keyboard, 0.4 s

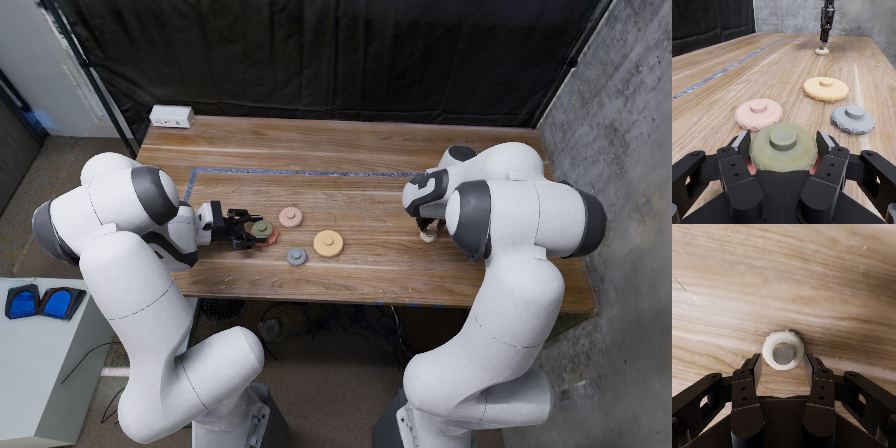R 318 1054 676, -1 100 0, 98 0 19, 43. L -206 1069 671, 89 37 27, 29 0 -96, 64. Camera 1114, 2 84 54, 100 -2 0

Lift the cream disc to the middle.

R> d1 f1 w1 L> x40
